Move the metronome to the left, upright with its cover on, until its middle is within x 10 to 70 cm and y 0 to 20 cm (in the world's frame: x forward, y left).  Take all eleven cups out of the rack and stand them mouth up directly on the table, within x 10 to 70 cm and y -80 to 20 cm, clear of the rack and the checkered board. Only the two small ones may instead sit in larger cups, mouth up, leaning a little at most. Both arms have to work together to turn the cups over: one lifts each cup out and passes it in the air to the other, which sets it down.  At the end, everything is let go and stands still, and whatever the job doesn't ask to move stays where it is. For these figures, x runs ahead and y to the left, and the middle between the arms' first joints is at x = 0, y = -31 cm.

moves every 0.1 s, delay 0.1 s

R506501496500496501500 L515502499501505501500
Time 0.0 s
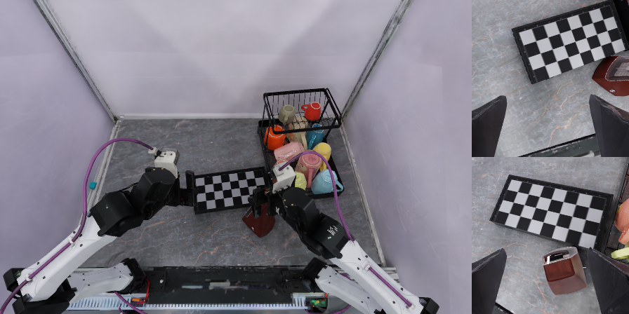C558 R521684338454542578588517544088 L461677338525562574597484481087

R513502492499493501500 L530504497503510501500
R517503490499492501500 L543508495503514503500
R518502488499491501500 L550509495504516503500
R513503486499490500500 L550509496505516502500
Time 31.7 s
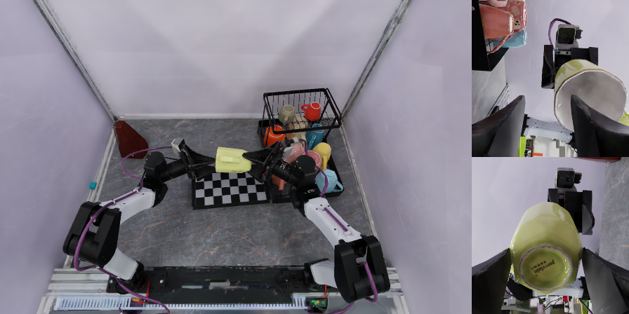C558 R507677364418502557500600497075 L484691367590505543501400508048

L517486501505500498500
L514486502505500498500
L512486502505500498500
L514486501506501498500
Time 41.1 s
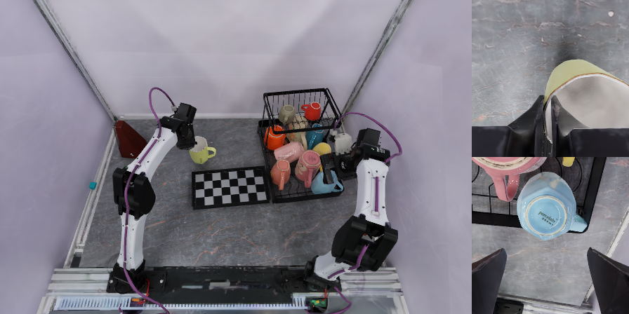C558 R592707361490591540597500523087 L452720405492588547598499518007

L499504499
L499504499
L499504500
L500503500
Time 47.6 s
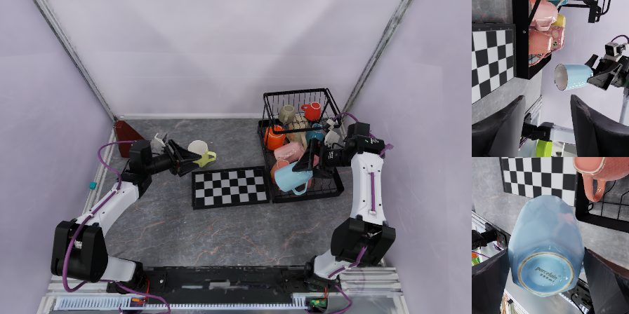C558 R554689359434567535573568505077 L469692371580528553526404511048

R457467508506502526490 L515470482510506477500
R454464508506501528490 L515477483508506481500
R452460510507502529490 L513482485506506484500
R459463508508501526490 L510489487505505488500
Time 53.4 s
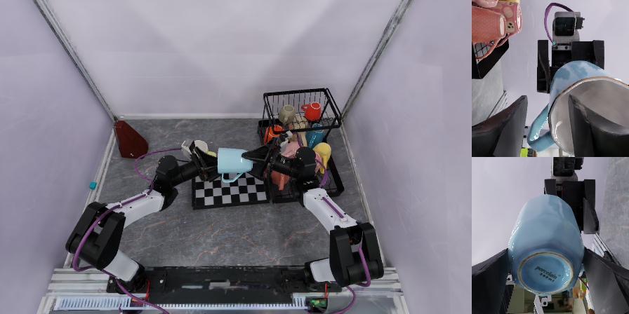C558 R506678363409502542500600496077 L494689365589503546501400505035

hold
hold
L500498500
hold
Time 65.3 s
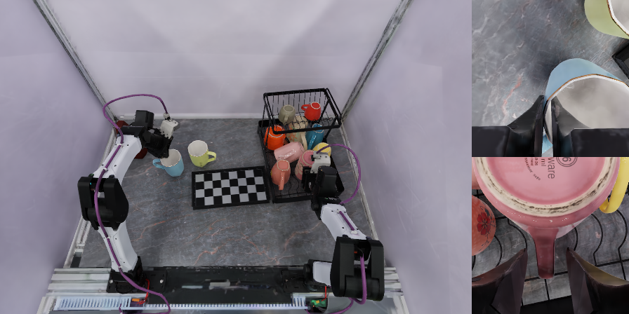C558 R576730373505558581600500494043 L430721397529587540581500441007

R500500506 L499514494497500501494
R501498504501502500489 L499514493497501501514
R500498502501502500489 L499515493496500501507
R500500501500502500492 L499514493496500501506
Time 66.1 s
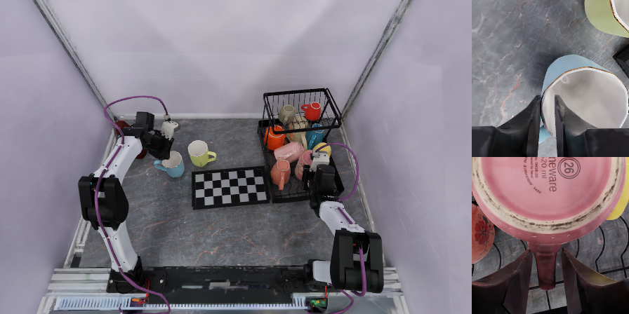C558 R576731375506557582600500492033 L430723396529587539581499441014

R500501500500500500487 L499505496498500501512
R500500500500500500487 L499502497498500500512
R500500500500500500490 L499502497498500500510
L499502498
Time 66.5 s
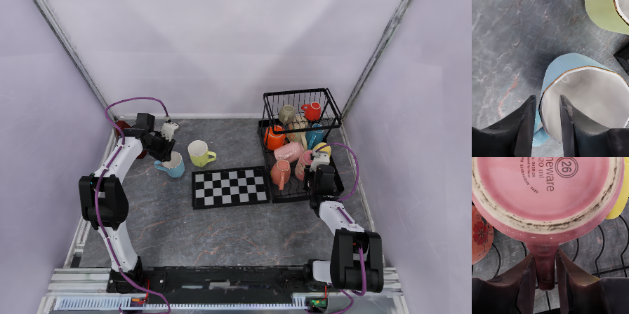C558 R576731375507557582600500492021 L430724396529588538581499441025

L499502498
L499502499
R500500500500500500486 L499491495497500500500
R500500500500500500486 L500480490495500500500
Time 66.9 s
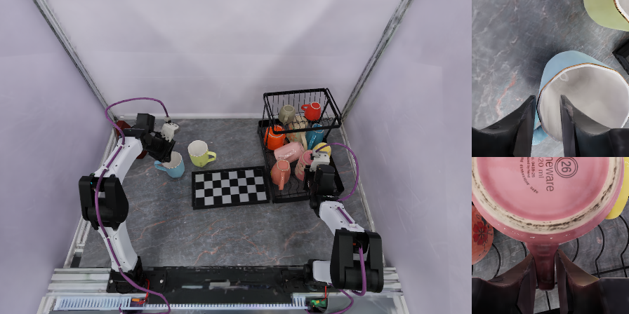C558 R576731375507557582600500492018 L430725395529588537581498441026

R500497497498500500491 L502465492496499497500
R499493495497499501494 L505453496498497495500
R499490493495499501494 L507451497498496493500
R498480490495499502494 L512448495499492486500
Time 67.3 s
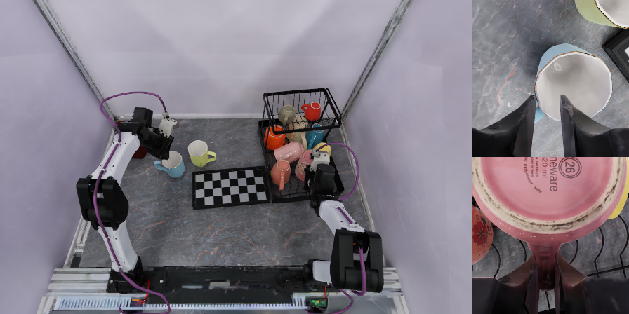C558 R576731375507559581600500491013 L431715394530589535581496442026

R497471488494499502490 L515447495500489481500
R493456482492501507490 L519454491499486476500
R491442481492502511490 L520452490500484474500
R488433485494503515490 L521453490503485474522
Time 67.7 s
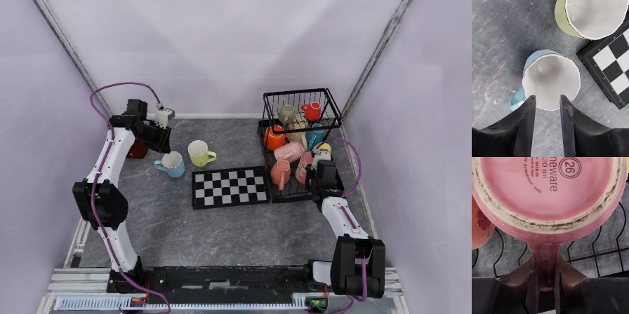C558 R575727370506568573600501490013 L435705393540584537584482450026

R485431489496504517490 L522457489504486476522
R483439490496504517490 L520466492504488478516
R478449488493505519490 L521471495504487478500
R473454488491505520490 L522474495504487476500
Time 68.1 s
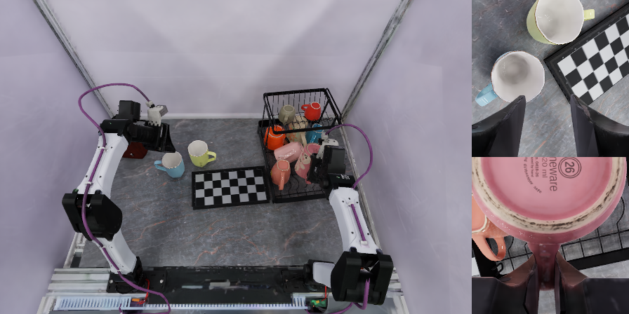C558 R571709368500573568598513486013 L440696387550576542585465462048

R475465491492504518490 L519475497505489480500
R469469493491503519490 L521471497507488479500
R463470492490503520490 L523469498508488478500
R466473493492502518490 L519474498507489481500
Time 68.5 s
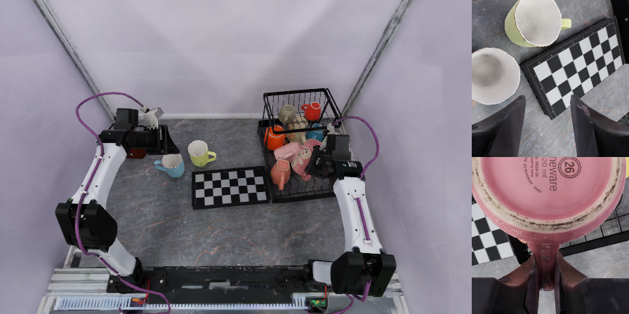C558 R566699366493579560594526477013 L445695383557568547582449473048

R462470494492502519490 L522473497507489479500
R460470493491503520490 L525472497508489478500
R466474494492502518490 L522477497507491481500
R461474494492502520490 L523474496507490479500
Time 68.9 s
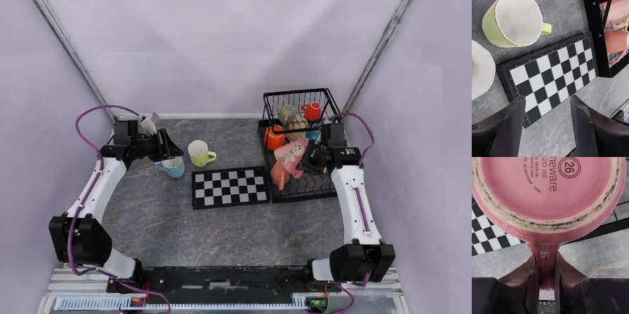C558 R556693366483584552588536471013 L450694379561558553575436484048

R458474491490503521490 L524471497508488478500
R464476491492502518490 L520476497508490481500
R459473493491502520490 L521474495508488480500
R457473491490502522490 L520472498509486479500
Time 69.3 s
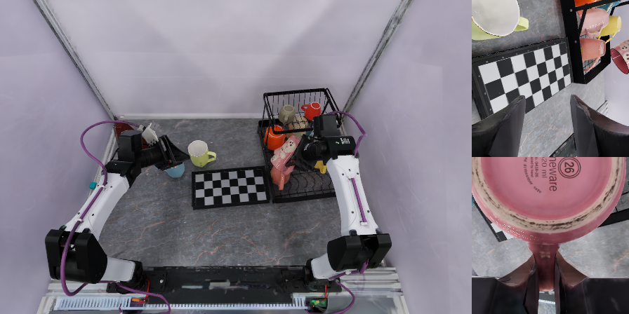C558 R546689365472585544581545463013 L457693374565548559564424491048

R464475492491502519490 L515476500508487482500
R459474492490502522490 L516475499507486480500
R456473490489502523490 L516473500508484478500
R463475491491501520490 L513477500508486482500
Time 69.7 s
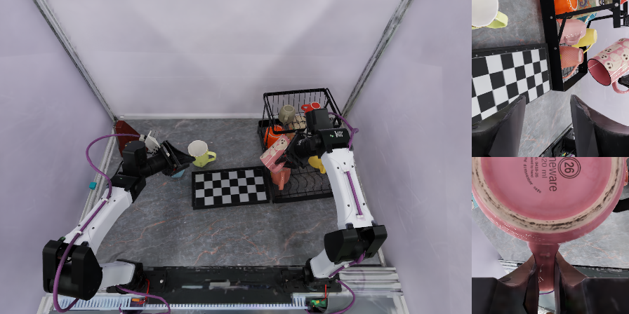C558 R536684365462585537573552455013 L462692371566538565552415497048

R458472491490501522490 L515476497507485480500
R456470490488501524490 L515473498508484478500
R463472491491501521490 L511476498508486482500
R459471490489501524490 L512475496507485479500
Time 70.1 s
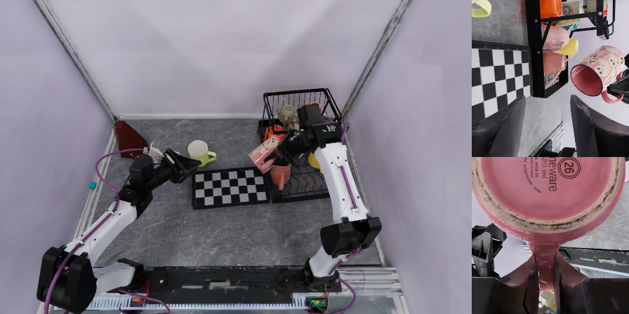C558 R526681364451582530563557447013 L469693366564529571539408503048

R459471489489501524490 L510471499508483478500
R464471491491501522490 L508474499508484480500
R464470492492500522490 L508474498508485480500
R467469494494499521490 L504471501508485481500
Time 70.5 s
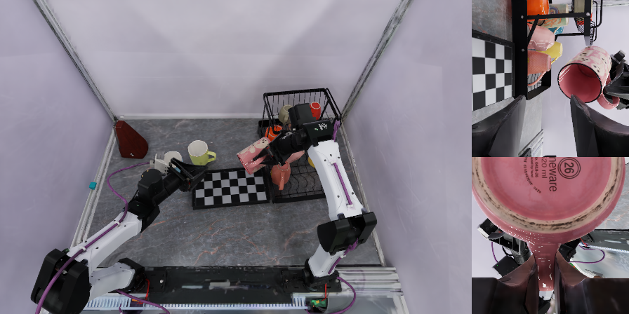C558 R517678363441578523552558437013 L475694362561522576526404507048

R469469495495499520490 L503472500508485481500
R472470495497499519490 L502472499508487483500
R478473495499498516490 L497473503508489486500
R483475494500497514490 L497476503507491488500
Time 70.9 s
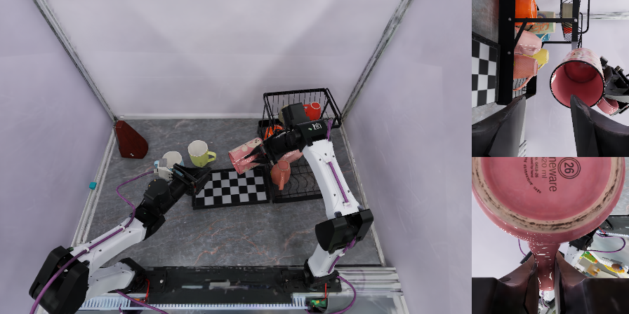C558 R510675363434573519544558431013 L478693360556515581514401508048

R486478493500496512490 L497479502506492490500
R487480492500496511490 L501483499506494492500
R486481491500495511490 L502486498505495493500
R485481491501495511490 L501487498505495493500
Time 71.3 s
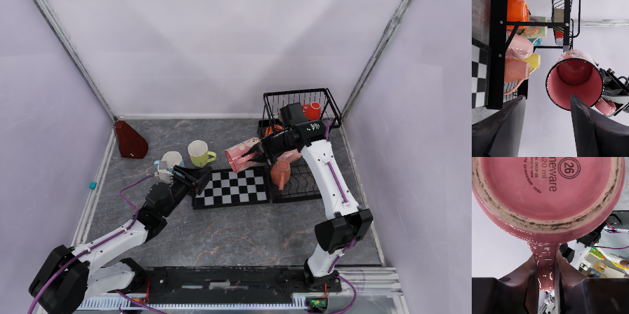C558 R508674363432571519541558429013 L479691359554511584509401507048

R486482491501495511490 L501489498504495493500
R488483492501495510490 L499489500504496494500
R490484492501495510490 L498488502504496494500
R492485492501495509490 L496488503505496495500
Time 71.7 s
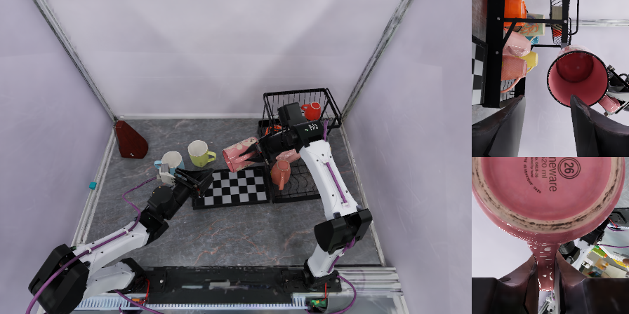C558 R506673363431570519540558429013 L481691357553510584507400507048

R492485492501495509490 L496488503504496495500
R493485492501495509490 L497490503504497496500
R493486492501495508490 L497490503504497496500
R495488492501496507490 L498491502504497497500
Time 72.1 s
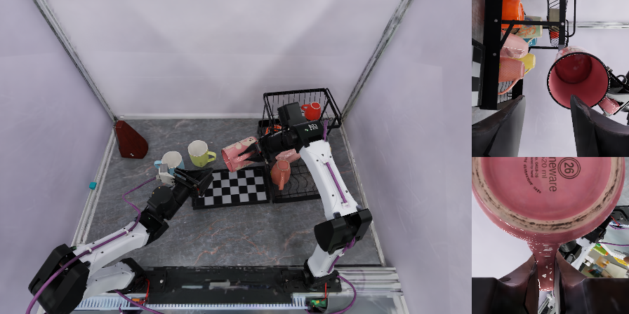C558 R505672362429568518539560430013 L481690358552508585505400506048

R497491493501497505490 L499493502503498498500
R498493494501498503490 L500496501
R500493496
R501493497
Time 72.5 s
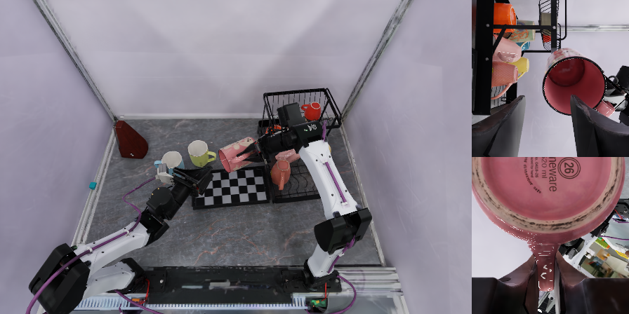C558 R503671361425565515538561430013 L480688358550504586502400503048

R501494497
R501495498
R501496499
hold
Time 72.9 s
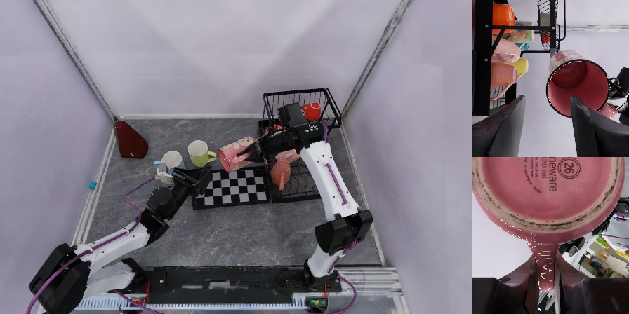C558 R503669361425564516538562431013 L480688359550503586502400503048

hold
hold
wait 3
L508500505499500501511
L516498510498501502511
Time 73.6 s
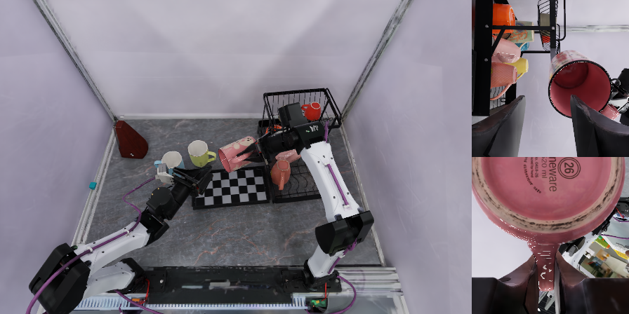C558 R504669360424563516538562432013 L480688359550504586502400503049

R501502501 L524495515498501502508
R501503501 L527486517
R501504501 L520484513
R501503500 L517487511
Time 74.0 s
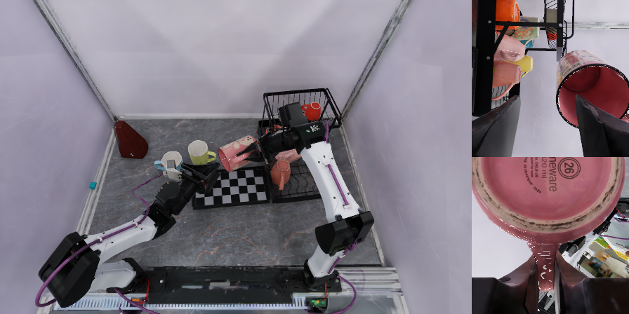C558 R503668361424563517537563432013 L487689362552508585505400506058

R501503501 L514490510
R500503501 L514490511
R500503501 L511490509
R500503501 L509489507503499498500
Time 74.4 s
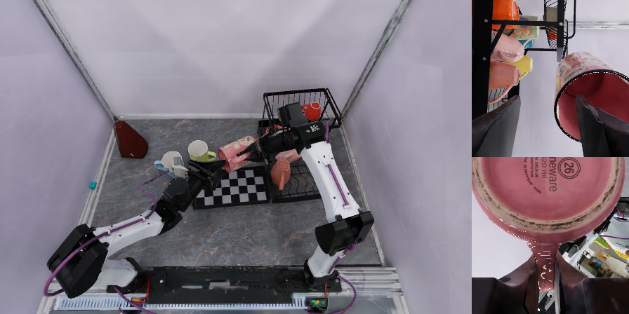C558 R504668360424563517538563432013 L492690364552509585506400507058

R500503501 L508488507503499498500
R500502501 L509487507503500498500
R500503501 L510485507504500497500
R500502501 L510484507504500497500
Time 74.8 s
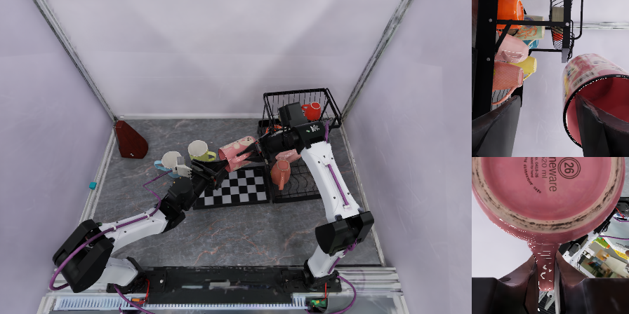C558 R504668360424563517538563432013 L494692365552511585507401508058

R500502501 L510485506504500497500
R500502501 L507484505504500497500
R500502501 L505482505504499497500
R500502501 L503481504504499496468
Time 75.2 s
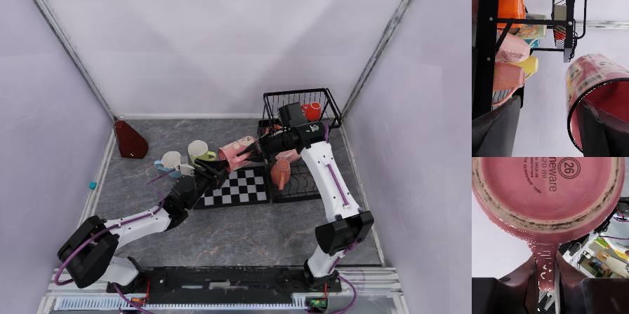C558 R504669360425564516538562432013 L496693366552511584508401509058

L503480504505499496468
L502482503504499497476
L501488503503499498500
L501489503502499498500
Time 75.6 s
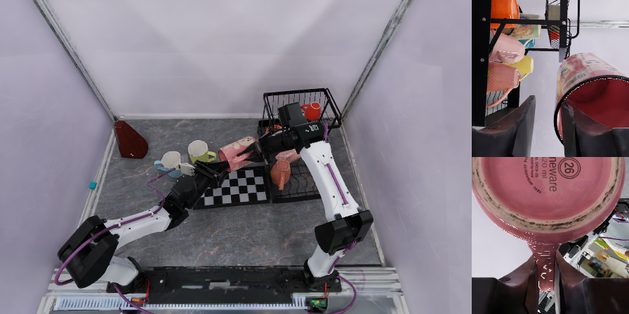C558 R504670361425564516538562431013 L496691367552509585506400507027

L501491502
L501494501
L501497500501500500484
L500498500501500500484
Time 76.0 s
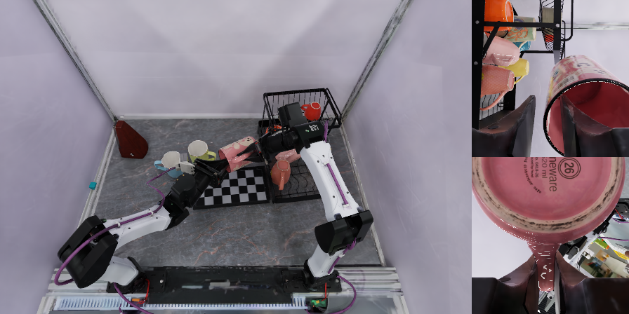C558 R504670361425564516538562431013 L496688367552507585505400505025

L500499500501501500488
L500499500
hold
hold
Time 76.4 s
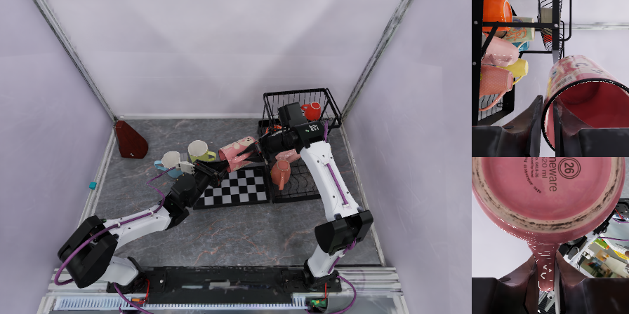C558 R504670361425564516538562431013 L496688367552506585504400505011

hold
L500501500500500500489
L500501500500500500489
L500500499499500499492
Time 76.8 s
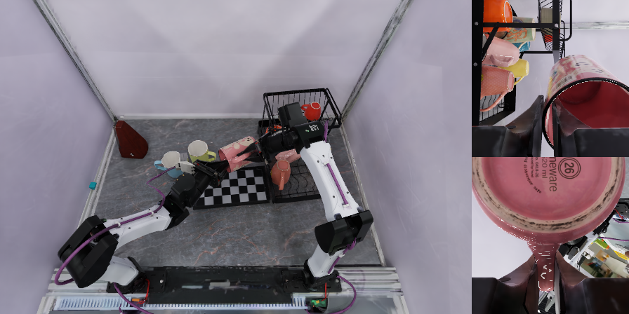C558 R504669361425564516538562431013 L496688367552506585506400504009

L500500500499500499493
L500500499499500498493
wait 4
R500499499500500500514
R500499499500500500510
R500499499500500500509
